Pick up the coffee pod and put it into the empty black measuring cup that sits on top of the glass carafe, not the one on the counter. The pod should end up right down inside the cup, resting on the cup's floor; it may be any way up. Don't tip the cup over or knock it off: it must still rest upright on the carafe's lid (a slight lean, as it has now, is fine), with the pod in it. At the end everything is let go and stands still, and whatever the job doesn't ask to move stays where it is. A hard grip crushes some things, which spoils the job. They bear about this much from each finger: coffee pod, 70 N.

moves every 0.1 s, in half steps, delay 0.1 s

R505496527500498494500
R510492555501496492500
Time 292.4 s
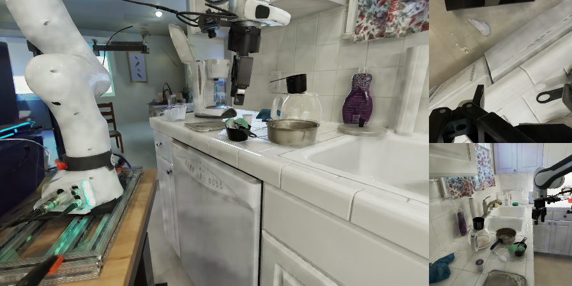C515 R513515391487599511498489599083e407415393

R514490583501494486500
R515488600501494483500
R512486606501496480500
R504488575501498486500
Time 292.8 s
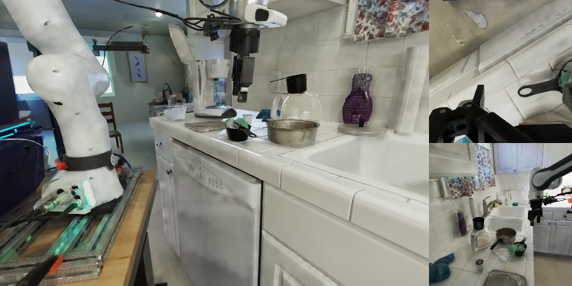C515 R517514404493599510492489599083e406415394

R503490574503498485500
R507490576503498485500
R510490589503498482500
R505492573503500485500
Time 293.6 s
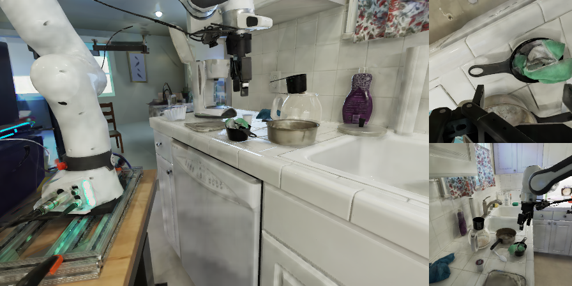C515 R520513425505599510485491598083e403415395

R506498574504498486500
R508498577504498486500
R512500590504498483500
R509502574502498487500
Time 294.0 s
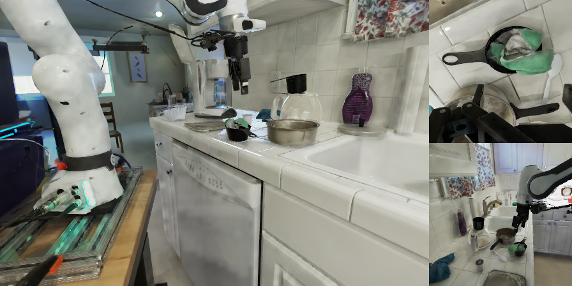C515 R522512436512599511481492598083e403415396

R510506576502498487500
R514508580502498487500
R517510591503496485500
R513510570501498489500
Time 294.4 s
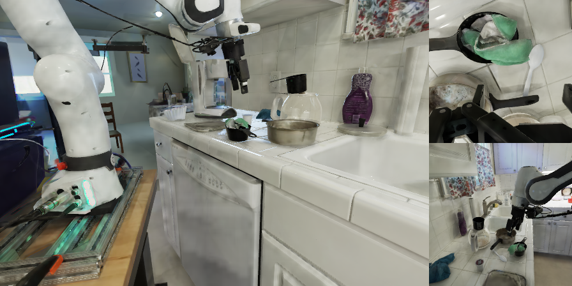C515 R523513448519597512478492597083e404415398

R515510572501498489500
R520508575501496486500
R525508587500496484500
R520508572500496487500
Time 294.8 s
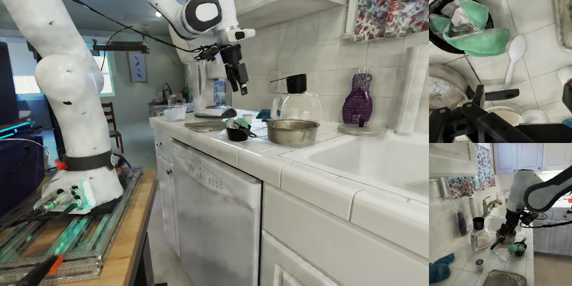C515 R524514460525596513474493596083e407415400

R521508577500496487500
R525510581501496486500
R527510593500496484500
R521510574501498489500
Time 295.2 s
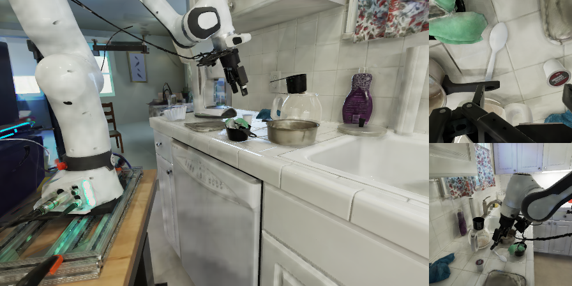C515 R526516471531594514471495595083e412415403

R524512577501496489500
R526512573502496487500
R527512574501496486500
R525512568501498489500
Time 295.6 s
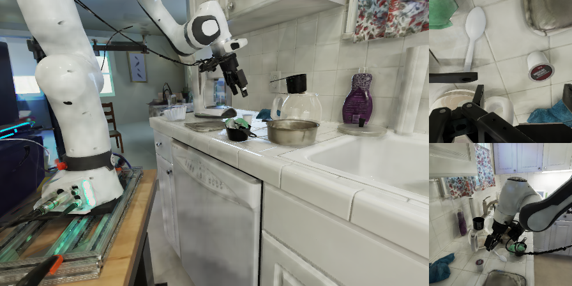C515 R528518482537592515467498594083e417415406

R522508550501500492500
R522504541502500493500
R522502534502500493500
R520502533502500493500
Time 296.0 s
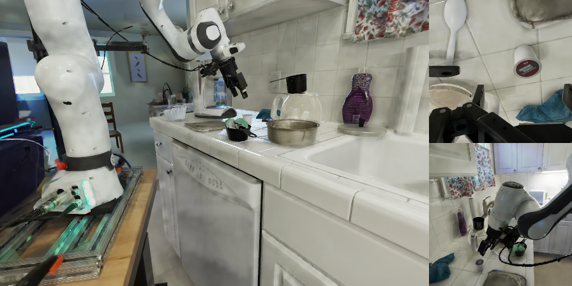C515 R529520489540590516466499594083e422416408

R518502530
R516502528
R515500527502500496500
R517500525
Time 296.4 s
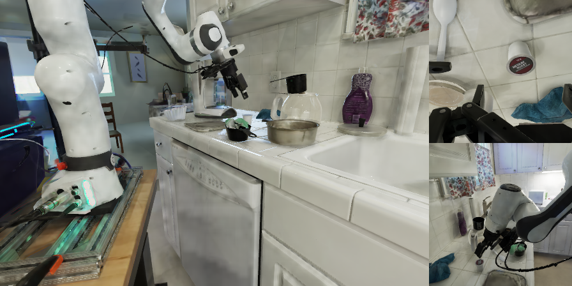C515 R530521493542589516465500594083e425416410

R515500524
R514500519
R512498514
R511498509
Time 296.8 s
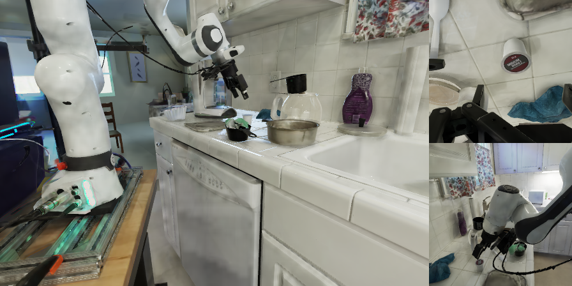C515 R530521495542589516464500593083e427417410

R511496506
R510496505
R510496505
R510496505
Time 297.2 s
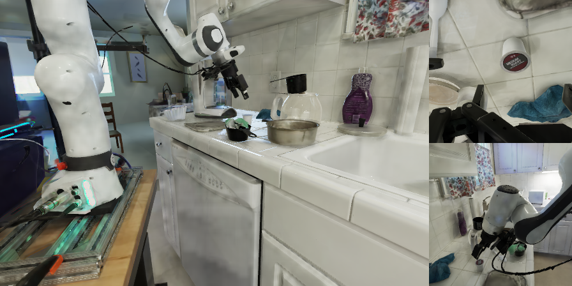C515 R531521496543589516465500594083e427417411

R507498505
R504500502
hold
hold
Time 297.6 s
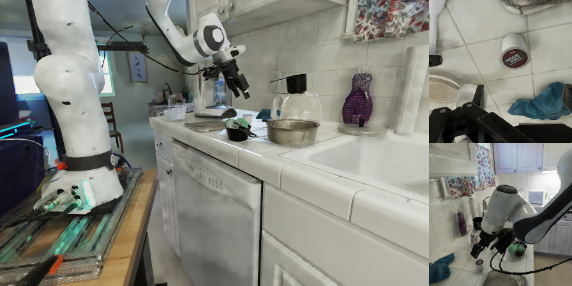C515 R532521496543589517465500594083e428417411

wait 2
R507526502
R517552504
R515552505
R518560506501500502494
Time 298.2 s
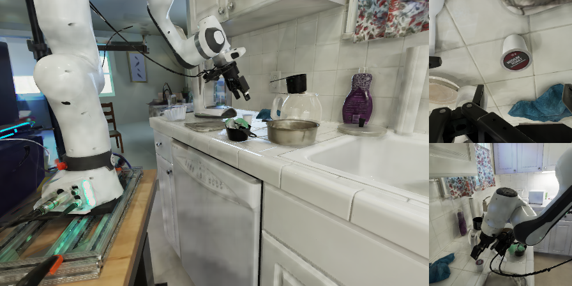C515 R533524496544588516465500594083e431418411

R521554506500500500494
R521548506
R518540506
R515534505502500499493
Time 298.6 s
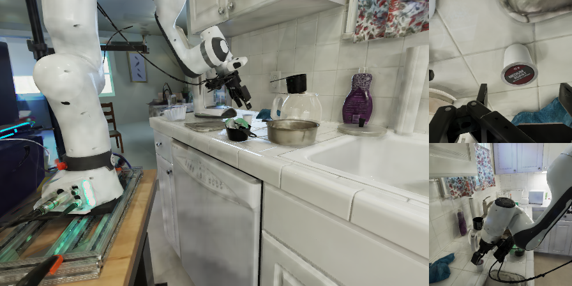C515 R535533497544588516465500594076e438420413

R514528504502500499493
R511524504500500500495
R508522503
R507520505
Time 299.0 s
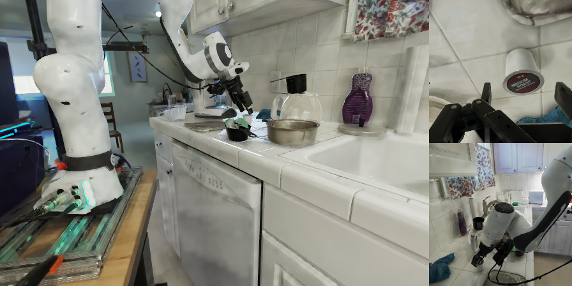C515 R536537497544588517465500594069e442421414

R507518505
R507518505
R505512503500500500460
R505508503500500500460
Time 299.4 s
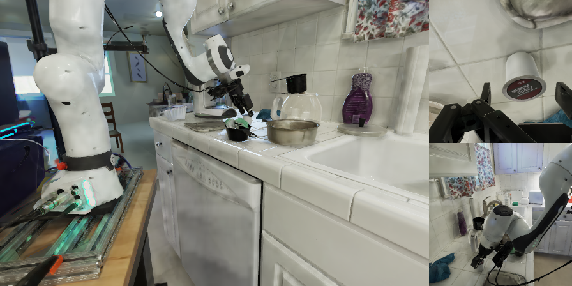C515 R537540498543589517465500594067e444423414

R504504502500500500460
R503502500499500498460
R501500502499500498460
R500500500499500498460
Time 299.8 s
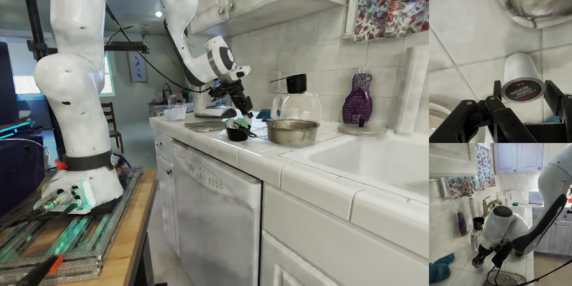C515 R538540498544588517465500594048e445423415

R500502500500500500460
hold
hold
hold
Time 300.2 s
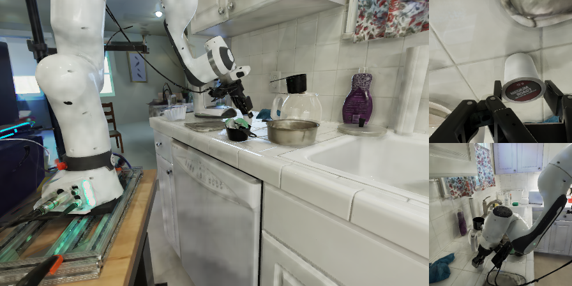C515 R538540498544588517465500594047e445423415

hold
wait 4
R499472496502498496490
R500444494505494493490
R502398490505488488490
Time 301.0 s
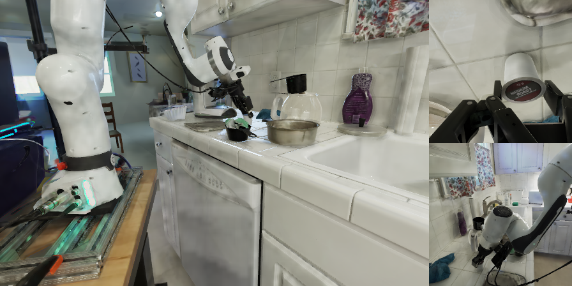C515 R538539499544588518464499593047e444423415

R501360480506484482490
R498336473506480479490
R490330467504480478490
R486332465503478476490
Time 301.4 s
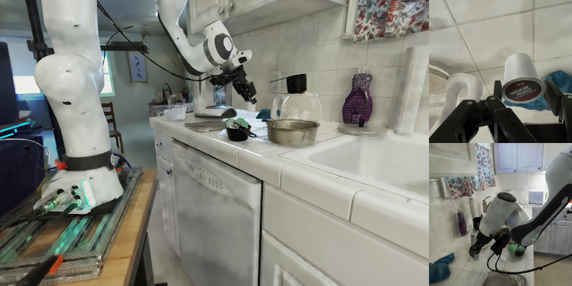C515 R541521499549583526459495591047e435419412

R486336465503478476490
R497346460503476473490
R510352454505474472490
R530386445503480479490
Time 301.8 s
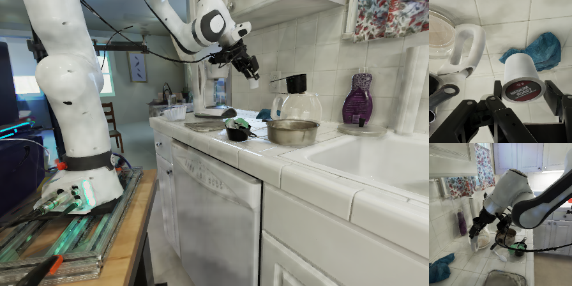C515 R544493495556575536449496586047e421415406

R543418442501484486490
R551442446498488491490
R538462467496490495490
R543476471496492498490
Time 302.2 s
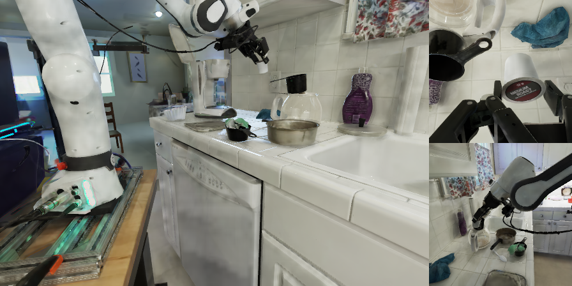C515 R550483486559570540446498584047e417415403

R550486473496492501490
R565492465496492501490
R554496474494492502490
R560498475494492502490
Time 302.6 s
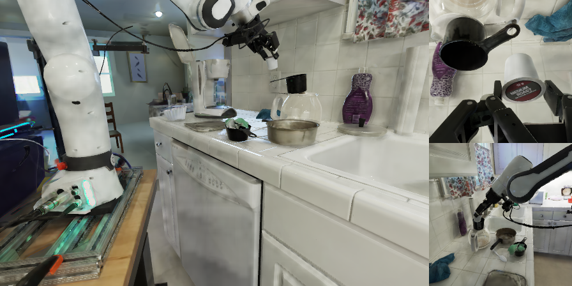C515 R558481479560569540446498584047e420415402

R558498479496490501490
R560498477496490501490
R554498480496492501490
R539498490497492503490
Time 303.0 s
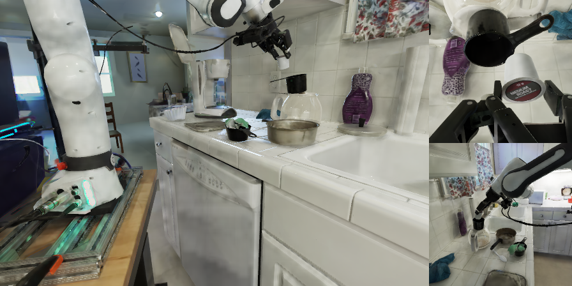C515 R567481473560570539446499584047e425416403

R530496495497492503490
R524496498497490503490
R523494499497490503490
R521496497497492503490
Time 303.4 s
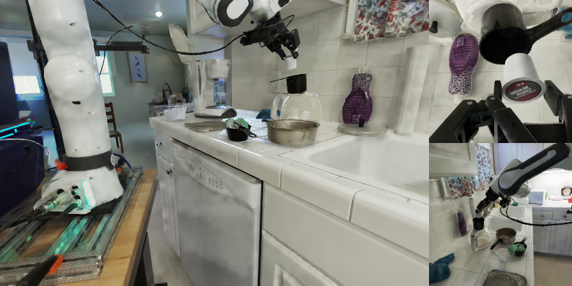C515 R573481470560570539446499584047e429416405

R519496497497492503490
R517496498497492503490
R517496498497492503490
R516496497498492501490
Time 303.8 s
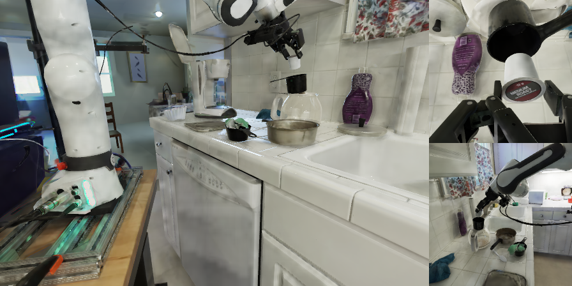C515 R575482469560570539446499584047e431417405

R511496501498492501490
R507496502497492503490
R502494506497492503490
R501494504497492503490
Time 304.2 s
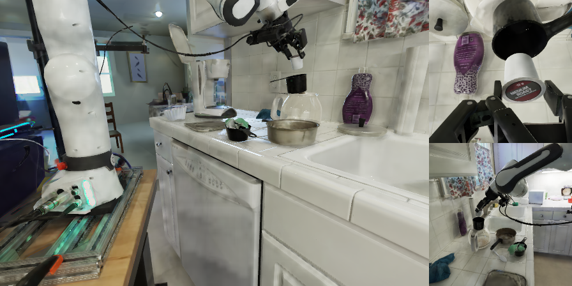C515 R577482468560570539446499584047e432417405

R501494504496492501490
R500496503496492501490
R500496503498494501490
hold
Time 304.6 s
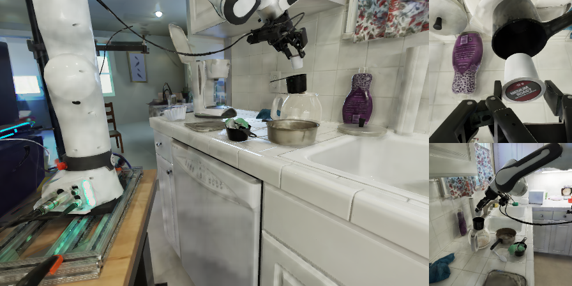C515 R577481468559571540444500583047e432417406

hold
R498500504
R498500504
hold
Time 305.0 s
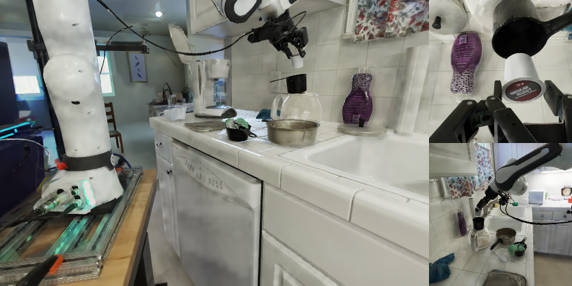C515 R577481469558571540443500582047e432417406

hold
hold
hold
R496522498
R492542497
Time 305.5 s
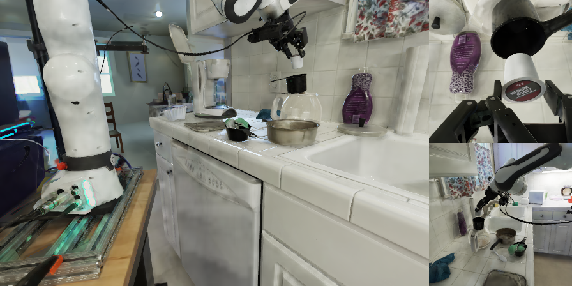C515 R577481469558571541443499582047e432417406

R492542497
R496546495
R500542497
R503536497498502494490
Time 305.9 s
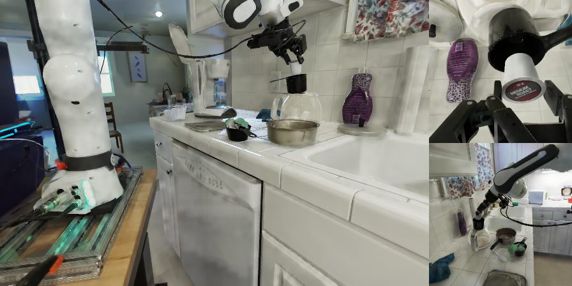C515 R576487469556572542442498582047e434418406

R503534497498502494490
R504530499498502494490
R504524499499504496490
R503520497499504496490
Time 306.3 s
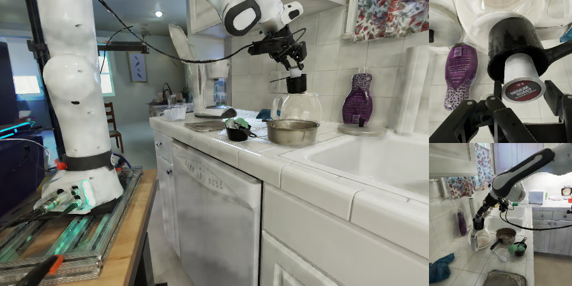C515 R577492470556572541442498581047e436418408

R505518496500504494490
R506518498500502494490
R506520498499502493490
R505514496498502494490
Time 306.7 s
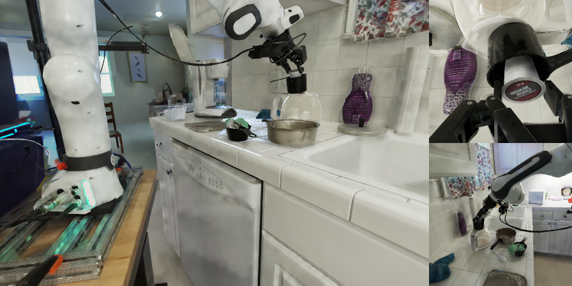C515 R578495470556572542442498581047e437419408

R503508495498504494490
R500502494498504494490
R500500494499504496490
R500500494499504496490
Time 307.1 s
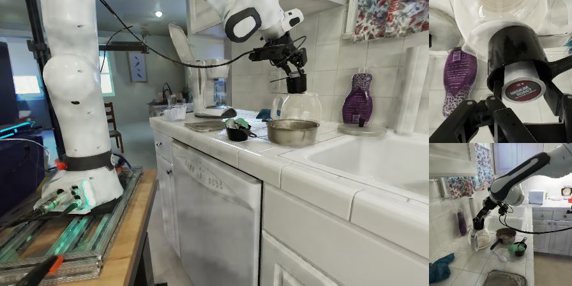C515 R578496471556572542442498581047e438419409

R500500494499504496490
R499502496
R497504497
R496502498
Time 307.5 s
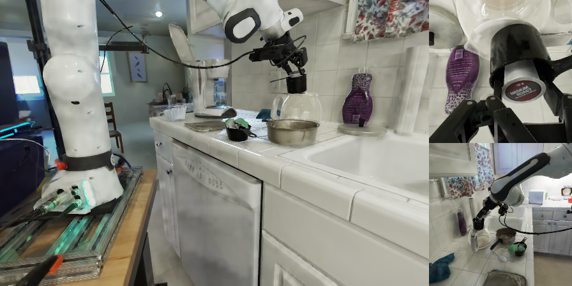C515 R579496470558571541443499582047e438419409

hold
hold
hold
R497498500
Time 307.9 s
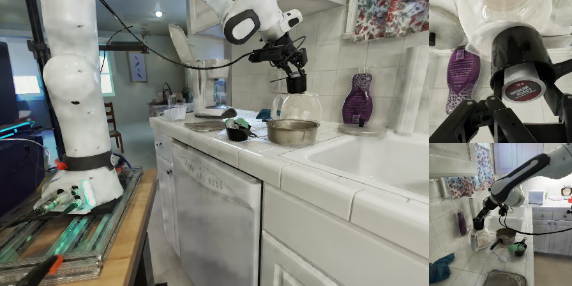C515 R579496470558571540443500582047e438419409

hold
hold
hold
hold
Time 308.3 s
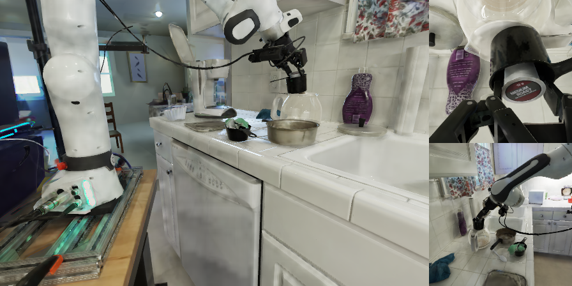C515 R578496470558571540443500582047e438419409

hold
hold
R499498498500500500514
R499500498500500500509
R500500500500500500509
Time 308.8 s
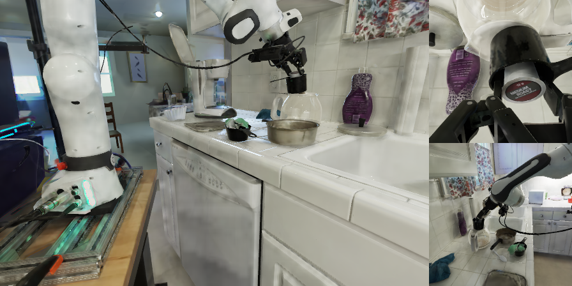C515 R578496470558571540443500582050e438419409

hold
hold
hold
hold
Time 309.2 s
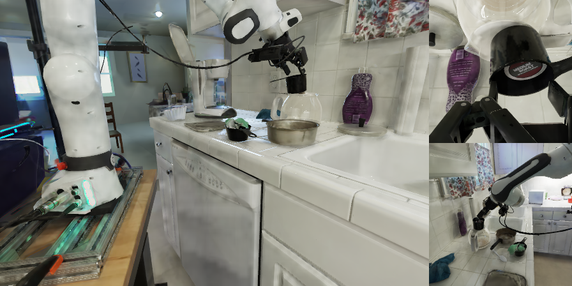C515 R578496470558571540443500582056e437419409

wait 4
R493478495
R485454489
R461428473500500500517
R433416460501498502517
R420424453501496504524
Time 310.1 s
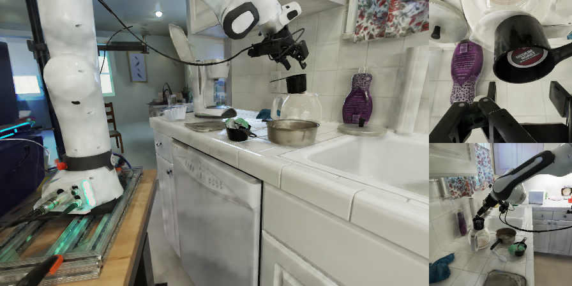C515 R577488467560569539444501583068e432418406

R413436451500496506515
R433462465500498506507
R455486478500498506500
R474502488497498505500
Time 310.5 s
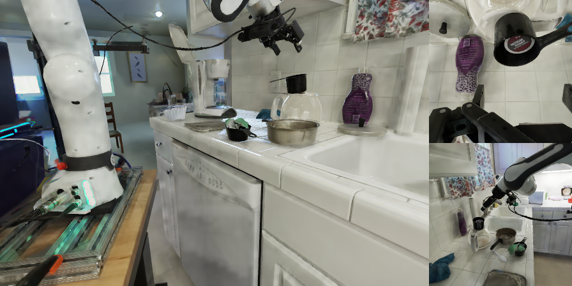C515 R568479462560569541444500583083e423415401

R488510492497498505500
R493510495497498505500
R496506495
hold
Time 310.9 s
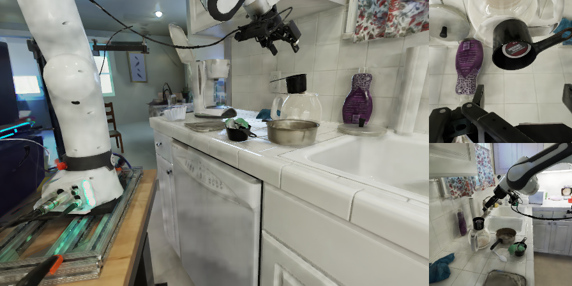C515 R566480461559570540444500583083e420415400

hold
R500494503
R501494507
R502494506
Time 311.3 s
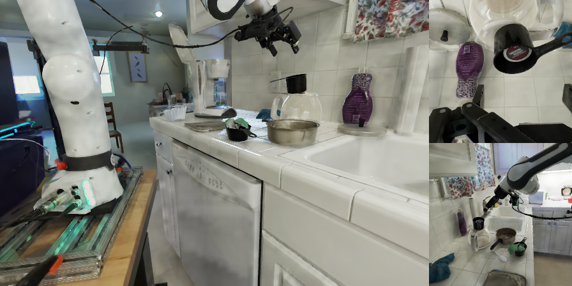C515 R565480461558571540443500582083e420415400

R504496505
R504498502
hold
hold
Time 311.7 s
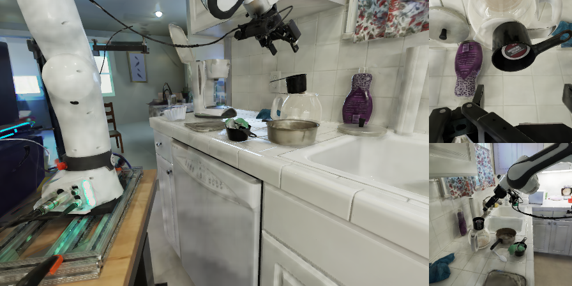C515 R565480461558571540443500582083e420415400

hold
hold
hold
hold
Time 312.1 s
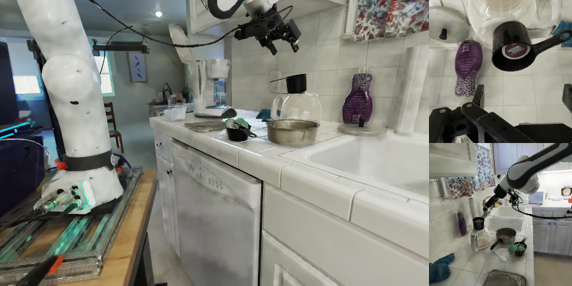C515 R566479461558571540443500582083e420415400

hold
hold
hold
hold
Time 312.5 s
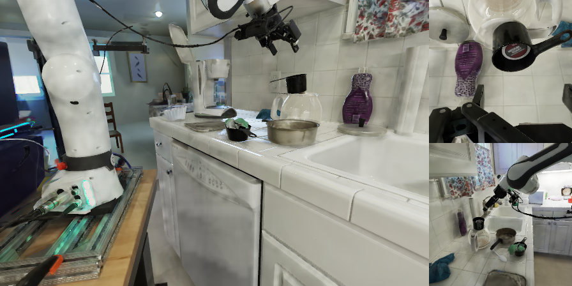C515 R566480461558571540443500582083e420415400

hold
hold
hold
hold
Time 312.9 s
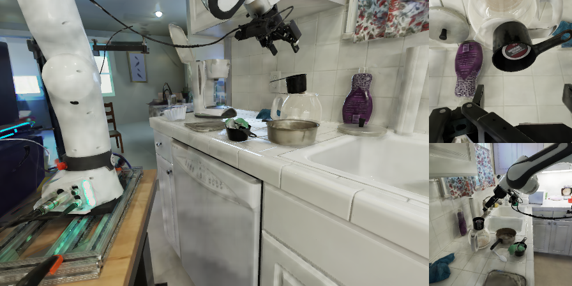C515 R566480461558571540443500582083e421415400

done
